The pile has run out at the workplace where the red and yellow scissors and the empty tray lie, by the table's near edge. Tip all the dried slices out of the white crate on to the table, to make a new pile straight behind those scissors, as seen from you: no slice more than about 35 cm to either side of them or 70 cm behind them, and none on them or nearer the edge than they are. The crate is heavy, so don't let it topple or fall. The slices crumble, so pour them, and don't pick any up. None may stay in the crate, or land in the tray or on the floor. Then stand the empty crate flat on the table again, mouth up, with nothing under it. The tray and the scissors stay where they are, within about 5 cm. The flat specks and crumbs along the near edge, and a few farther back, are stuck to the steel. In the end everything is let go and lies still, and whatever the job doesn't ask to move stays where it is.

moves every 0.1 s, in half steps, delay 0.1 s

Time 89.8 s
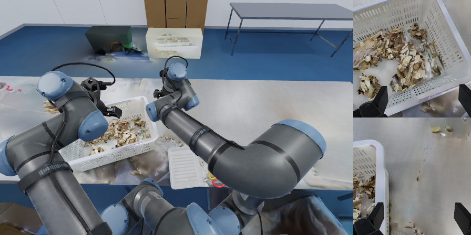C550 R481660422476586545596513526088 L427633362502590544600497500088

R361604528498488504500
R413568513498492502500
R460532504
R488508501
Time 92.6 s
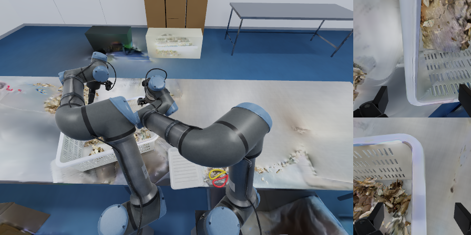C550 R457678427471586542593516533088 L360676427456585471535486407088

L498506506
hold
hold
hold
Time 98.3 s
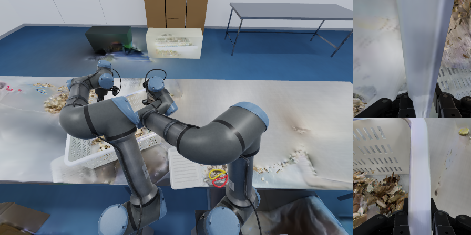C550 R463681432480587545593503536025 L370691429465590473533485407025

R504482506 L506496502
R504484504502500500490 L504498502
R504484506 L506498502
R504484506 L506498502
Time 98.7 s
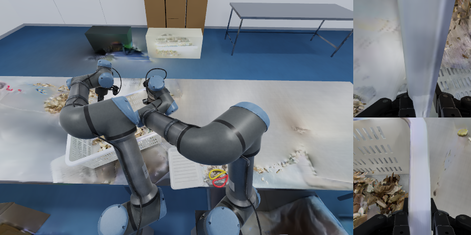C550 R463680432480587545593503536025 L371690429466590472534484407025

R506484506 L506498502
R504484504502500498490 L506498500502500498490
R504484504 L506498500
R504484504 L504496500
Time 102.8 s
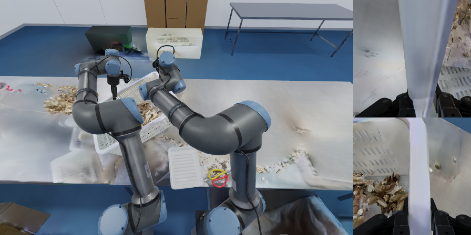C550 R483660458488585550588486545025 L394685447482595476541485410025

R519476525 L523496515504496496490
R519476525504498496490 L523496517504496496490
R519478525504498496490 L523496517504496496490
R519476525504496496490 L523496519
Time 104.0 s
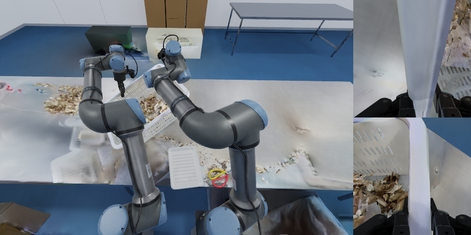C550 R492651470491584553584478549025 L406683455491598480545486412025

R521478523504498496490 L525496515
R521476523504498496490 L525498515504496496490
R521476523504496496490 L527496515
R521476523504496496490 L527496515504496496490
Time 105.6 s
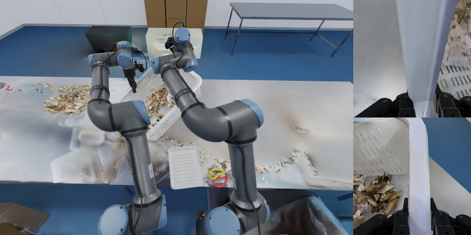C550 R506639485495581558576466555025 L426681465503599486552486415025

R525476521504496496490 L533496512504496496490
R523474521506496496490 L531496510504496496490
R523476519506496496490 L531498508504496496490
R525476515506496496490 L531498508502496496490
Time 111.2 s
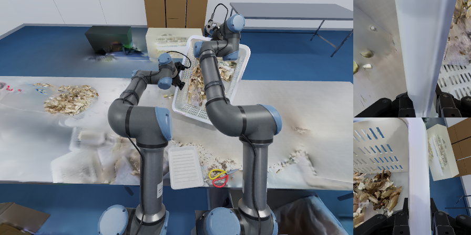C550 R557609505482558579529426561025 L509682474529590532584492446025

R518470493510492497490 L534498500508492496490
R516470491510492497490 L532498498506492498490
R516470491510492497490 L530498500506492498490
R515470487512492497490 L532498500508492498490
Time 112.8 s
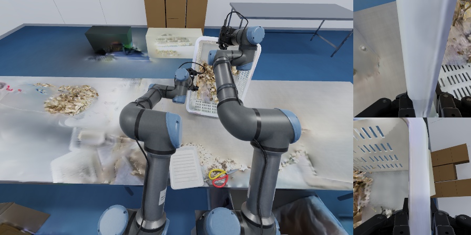C550 R569604497470542585512413547025 L531686475527578556592495462025

R509474473512494499490 L520502501510496497490
R506472470512496497490 L518500501510496497490
R508470463514496497490 L520498499512496497490
R506468462516496497490 L522498499512496497490
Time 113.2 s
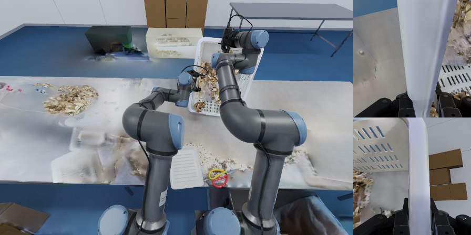C550 R571604493468538587510410543025 L535686475527575561593496464025

R508470463516496499490 L520496499512498497490
R508470463516496497490 L522498501512498497490
R508470463514496497490 L520498499512496497490
R503474474510498497490 L514498499508498498490
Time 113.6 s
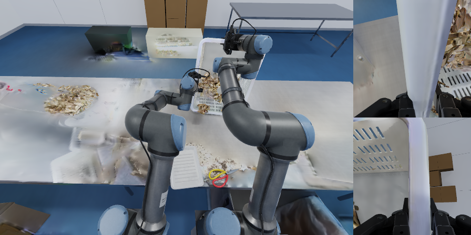C550 R573602488467532589508407536025 L538686475526570567594497466025

R498474472510498499490 L508496498508498498490
R494472468512498497490 L506496498508500498490
R494472460514498497490 L506494498510500497490
R496472460514498497490 L506494498510500497490
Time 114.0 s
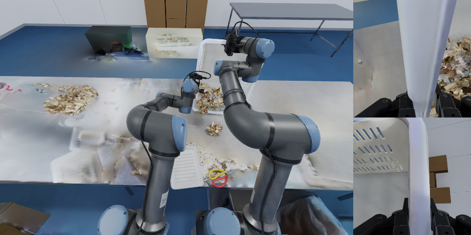C550 R573600484466528590506405532025 L539686474526566570594498467025

R496474462514500499490 L504494498510500497490
R496474460514500497490 L504494498512498497490
R494474460514500497490 L504494498512500497490
R494472462512498497490 L506494496510500499490
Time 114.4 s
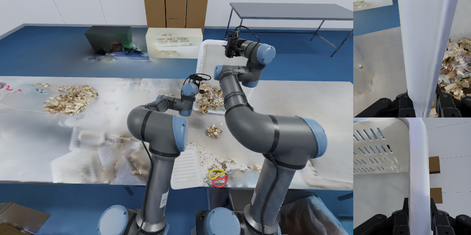C550 R573599478466522592505403525025 L540685474527561575594498467025

R494474462512498499490 L504494496510500499490
R492476462512498499490 L504496496510500497490
R492478460514500497490 L502496496510500497490
R490480461514500497490 L500496494510500497490
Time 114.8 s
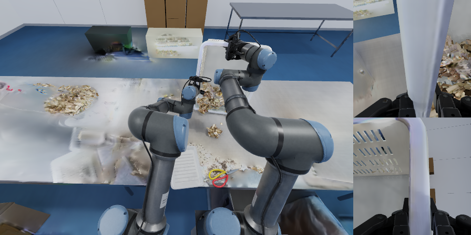C550 R572598472466517593504402520025 L540685474527556578594500467025

R490480461514500497490 L500496496510500497490
R490480461512498497490 L500496496510500497490
R492480460512498497490 L502496496510500497490
R490480461512498497490 L502496494510500499490
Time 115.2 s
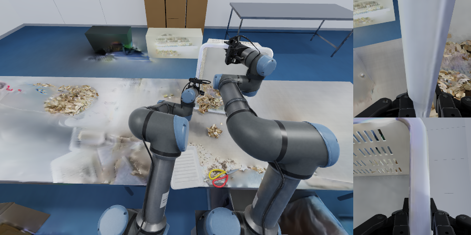C550 R571597466466512593503401514025 L540684473528551581594500467025

R492482460512500499490 L502496494510500499490
R492482462512500499490 L502498494508500500490
R490484461512500497490 L500498494508500498490
R490484461512498497490 L500498494510500497490
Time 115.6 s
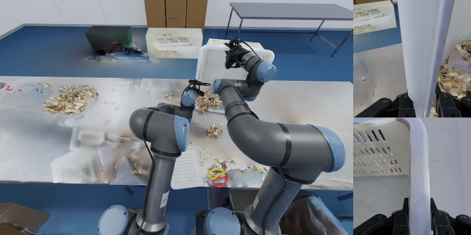C550 R570597460467507594502400509025 L540684472528546584595502467025

R490484459512500497490 L500498494510500497490
R490486461512500499490 L500498494510500499490
R490486461514500497490 L502498494508500500490
R490486463514498497490 L502498494510500499490
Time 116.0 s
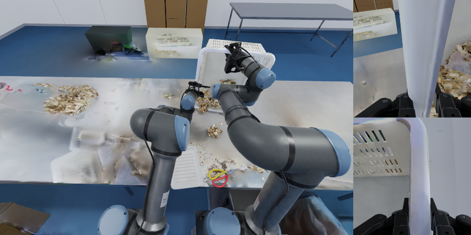C550 R569598454467503594501400503025 L540684471529541586595502468025

R490486461512498497490 L502498492510500497490
R490488461512498499490 L500500492510500497490
R490490461512500499490 L500500492508500498490
R490490463512500497490 L500500494508500500490
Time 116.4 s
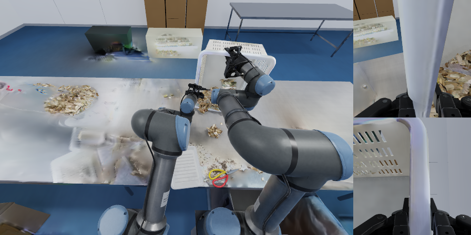C550 R568598449467497594500400497025 L540683470529536589595503468025

R490490461512500497490 L500500494508500500490
R490490461512498497490 L500500494510500499490
R490492461512498499490 L500500492510500497490
R490492463512498497490 L500500492510500497490
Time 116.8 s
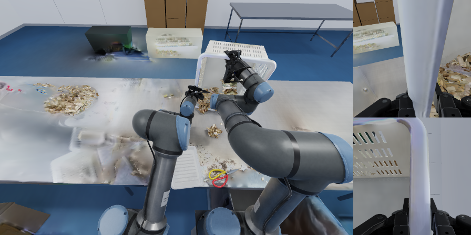C550 R567599443467493594499400492025 L539683469529531590595504468025

R490492463512500497490 L500500492508500498490
R490494463512500497490 L500502494508500500490
R490496463512500499490 L500500492508500500490
R492496462512498497490 L500502492508500500490
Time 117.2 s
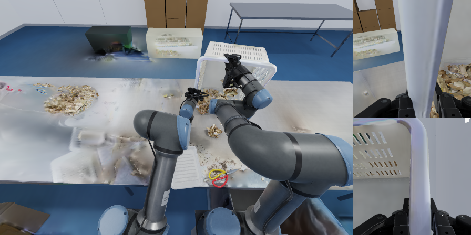C550 R566600437467488594498401486025 L539684468530526592595505468026

R490496463512498497490 L500502492508500498490
R492498462510500497490 L502502494510500497490
R492498460510500499490 L500502494510500497490
R492498462510500499490 L500502492508500500490
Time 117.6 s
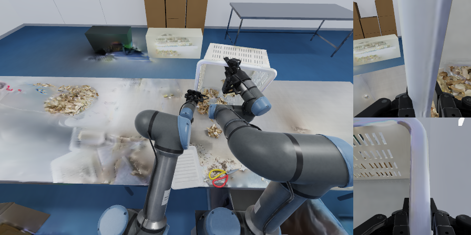C550 R565602432466483593497402481025 L539684467530521593595505468026

R492490462512498497490 L498494492508500500490
R490486463512500497490 L498490492508500500490
R490482461512500497490 L500484494510500497490
R492480462512500497490 L500480494510500497490
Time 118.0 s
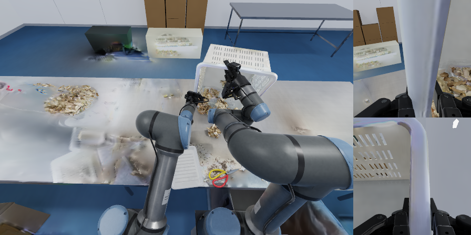C550 R564603426466479592496403476025 L539683465530515594595506468027

R492476464512498497490 L500476494510500497490
R492474468512498497490 L498476494508500500490
R494470466510500499490 L498470494506500500490
R494464464512500499490 L498464494506500500490
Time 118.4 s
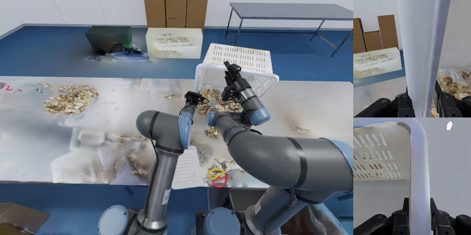C550 R563601421466475590495404471025 L539679464531510595595507469027

R492458462512500497490 L498456494508500498490
R492458464512500497490 L498458494510500497490
R492456466510500497490 L498456494508500498490
R494454468510500499490 L498454494506498500490
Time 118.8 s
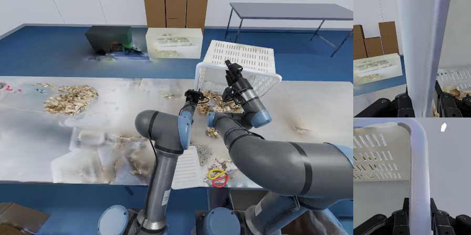C550 R562596416466471589494406467025 L539673463531505595595508469027

R496450470510500499490 L498450494506498500490
R494450470508500500490 L498452492
R494446470508500498490 L498448492506500500490
R494442472508500498490 L498446492
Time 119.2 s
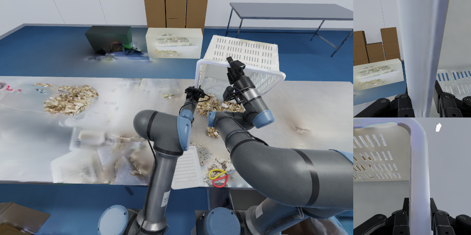C550 R561589412466467588494407463025 L539664462531502595595508469028

R495440474508498498490 L498444494504500500490
R497436476508498500490 L498440494504500498490
R497432482 L498436496
R497426488 L498434498
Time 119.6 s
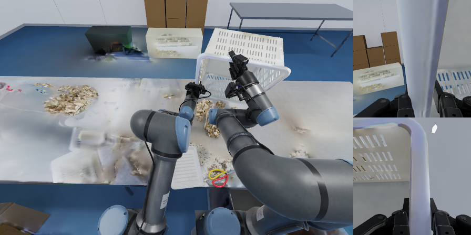C550 R560581409465465587493408461025 L538654461531499595595509469028

R497426490 L498434500
R497428490 L498438500
R499452490 L498460500
R500472492 L498480500
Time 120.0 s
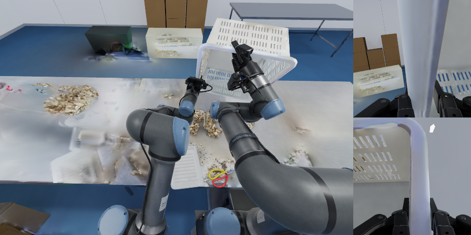C550 R560570409465465587493408460025 L538644461531499595595508469028

R500488492
R498488492
R498488492
R498488492
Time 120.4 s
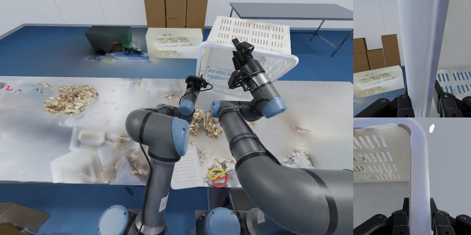C550 R560569409465465587493408460025 L538643461531499595595508469028

R500488492
R500488492
R488484499500500500490 L488498501498500502490
R478482503498502500490 L478500501494500502490
R470478508496502500490 L470500502494500502490
R470478508496502500490 L472500500494500500490
R470478508 L470500500494500500490
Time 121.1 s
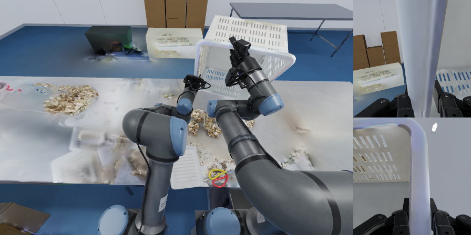C550 R557568411466468588493407463025 L535643461531502595595509469028

R470478508498500500490 L470500500492500500490
R472478508498500500490 L470500500492500500490
R472476508496500500490 L472502500492502500490
R478478503 L478500499
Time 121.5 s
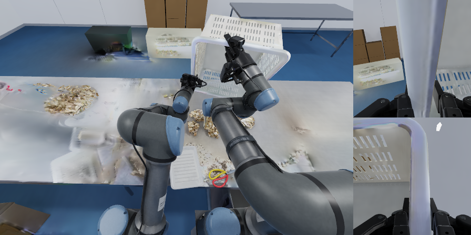C550 R552567414467471590493406467025 L530643461531506595595507468028

R478480503498500502490 L478500499496502502490
R478480505498500502490 L476502499494500502490
R472478510496502502490 L470502500492500502490
R472478510496502500490 L470500500492500500490
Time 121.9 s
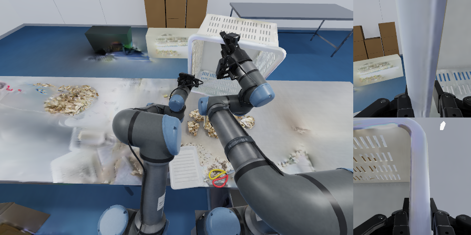C550 R548566416467474591494405470025 L526644461532510594594507467028

R470478510496502500490 L470500498494502500490
R472478510496500502490 L468500498494502500490
R472478510496500502490 L468502498494500502490
R474478507496500502490 L470500500492500502490
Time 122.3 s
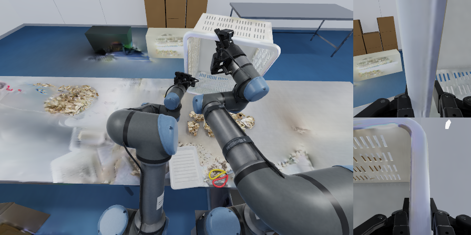C550 R543564420468478592494403475025 L521644461533514593594506466028

R474480509496500502490 L472502498492500502490
R474478509496500502490 L470500498492502500490
R475480511496502502490 L470502498492502500490
R473480512496502502490 L468502500492502502490
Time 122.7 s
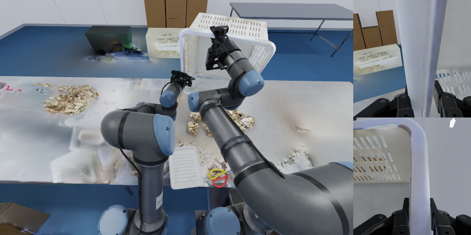C550 R539563423469482593495402479025 L516644461534518592594506465029

R473482512496502502490 L470502498492500502490
R473480512496500502490 L468502498492500502490
R473482514494500502490 L470504498492500500490
R475482511496502502490 L470504498494502502490
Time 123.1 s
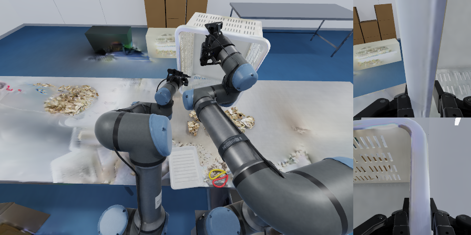C550 R534562426470486594496401484025 L510645460534523591593505464029

R475482511496502502490 L470504498494502502490
R475482513496502502490 L468502498492502502490
R475480515494500502490 L470502498490502503490
R475482513494502502490 L468502498490502503490
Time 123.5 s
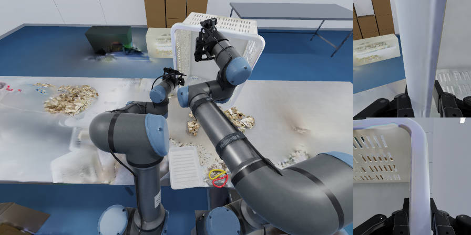C550 R529561429471490595497401488025 L505645460535527590593504463029

R475482513494502502490 L468502498492502502490
R473482514496502502490 L468502496492500500490
R475482515496500504490 L468502496492500502490
R477482513496502504490 L470502496492500502490
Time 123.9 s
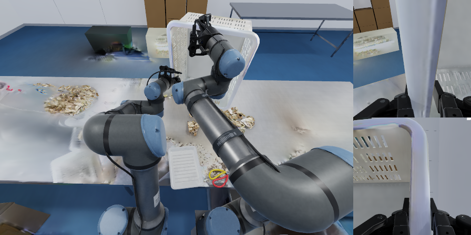C550 R524560433473494596497400493025 L500645460535532588592503461029

R477484513494502504490 L470502498492502502490
R475484513494502502490 L470502498492502500490
R473484516494500502490 L468502498492502502490
R475482515494502502490 L468500496492502502490
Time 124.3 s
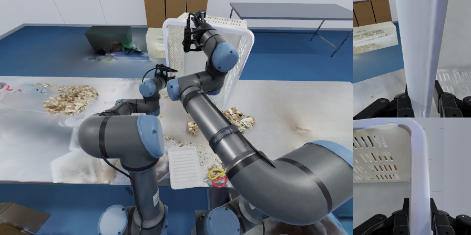C550 R520559436474498596499400498025 L494646459536537586592503460028

R475484515494502502490 L468500496492502502490
R475484513494502504490 L468500496490502503490
R475484515494502504490 L468500496492502502490
R477482513496502504490 L468500498492502502490
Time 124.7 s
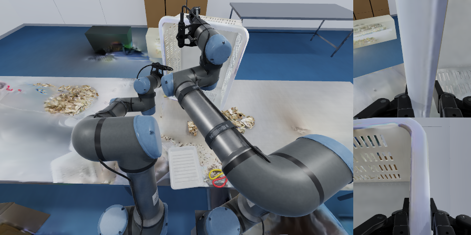C550 R515559440475503597500400503025 L489646459537542583591502459028

R475484515494502502490 L470500498492502502490
R477486515494502502490 L468500496490502503490
R477484515494502504490 L466498496492502502490
R477486515494502504490 L466498496492502502490
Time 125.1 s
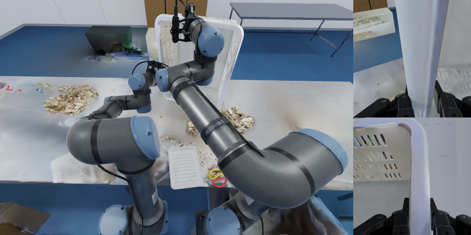C550 R511558444476508597501400508025 L483646458537547580591501457028

R475486515494502504490 L466498498492502502490
R475486515494502504490 L468500496490502503490
R475486515494502504490 L466500496492502502490
R477486515494502504490 L468498496492502504490
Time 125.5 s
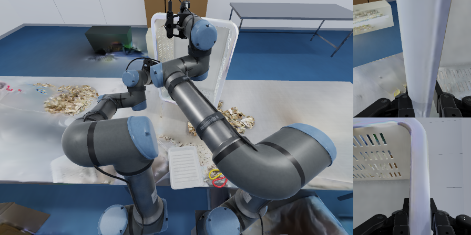C550 R506558447478512597503401514025 L477646458538552577590500456027

R477486515494502504490 L468498498492502504490
R479488515494502504490 L468500498490502505490
R477490517492502504490 L468502496490504503490
R477492517492504504490 L466502496492504502490
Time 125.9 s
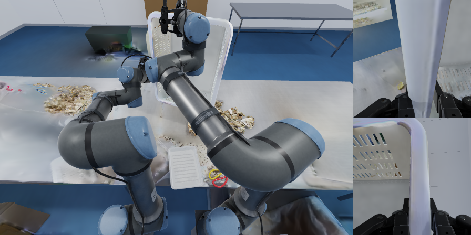C550 R502558451479517596505402519025 L472646457537557573589499455027

R477492517494504504490 L466500496492504502490
R477492515494504504490 L466500496492502502490
R479490515494502504490 L466500496490502503490
R479492515492502504490 L468500496492502502490
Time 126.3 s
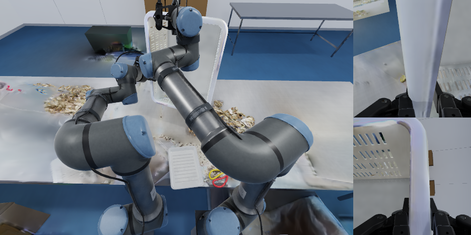C550 R497559455481522596508403524025 L466646457538561569588498453026

R481494515494502504490 L468502496492502504490
R481498515494504504490 L470506494492502504490
R481500515494504504490 L468508496490504505490
R479502517492504504490 L466508496490504505490
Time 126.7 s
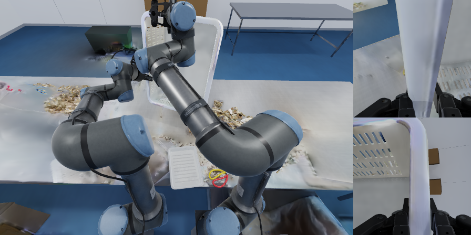C550 R493561458482527595510405529025 L460647456538565566588497452026

R481502515492502504490 L466506496492504504490
R479504517492502504490 L468510496492502502490
R479504515494502504490 L468510496490502503490
R479502515494502504490 L470508498490502503490
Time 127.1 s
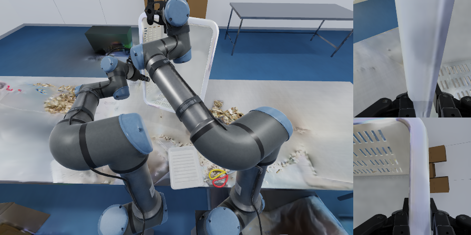C550 R490563462483532593512407534025 L454649455538570561587497450025

R483502515494504504490 L470508496490504505490
R483504515492504504490 L468506496492504504490
R483504515492504506490 L466506496490504505490
R481504515492504506490 L466504496490502505490
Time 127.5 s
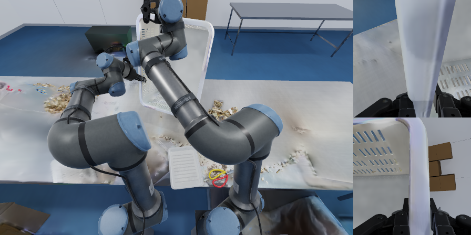C550 R486565465484537592515409539025 L449650454537574556586496448025

R481504517492504504490 L466504496490502505490
R481504517492504504490 L466504494490504505490
R483506517492502504490 L466504494490504505490
R485504513494502504490 L470504496492504504490
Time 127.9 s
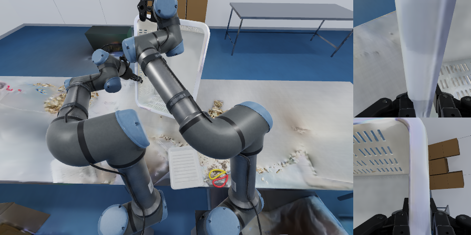C550 R482568468485542590519412544025 L443651453536578551585495447025

R485508513492502504490 L470508496492502504490
R487512513492504504490 L470510496492504504490
R487516513492504506490 L468512494490504505490
R487516513492504506490 L470512494490504505490
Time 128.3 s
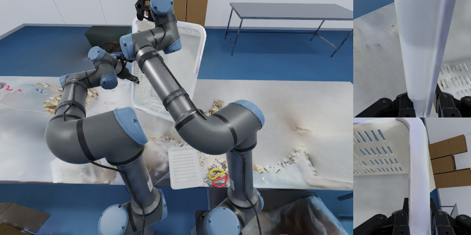C550 R479571471486546588522415548025 L437652452535582546584494446025

R487516513492504506490 L469512492490502505490
R485518515490504505490 L467512492490502505490
R487518513492504504490 L467512492490504505490
R489512511494502504490 L472508496492504504490
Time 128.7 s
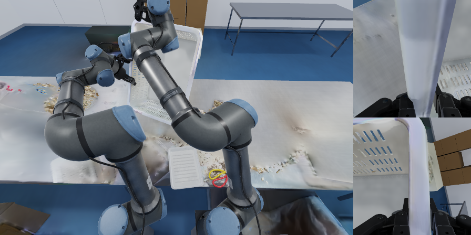C550 R477576474486551585525419553025 L432654451534585540583493444025

R492514508494502504490 L476510495492502504490
R492518508494502504490 L478514495492502504490
R492524508492504504490 L476516493492502504490
R492524508492504506490 L474516493492502504490
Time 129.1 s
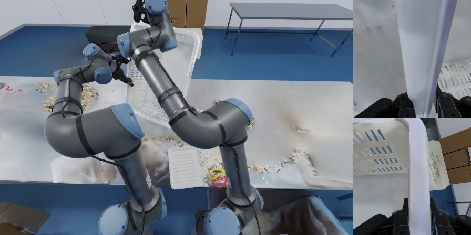C550 R475580476486554583528422556025 L428656450532588535582492443025

R492524508492504506490 L475514491492502504490
R493524510494502506490 L476514493492502504490
R493524510494502504490 L475516491492504504490
R495522510494502504490 L476514493492504504490
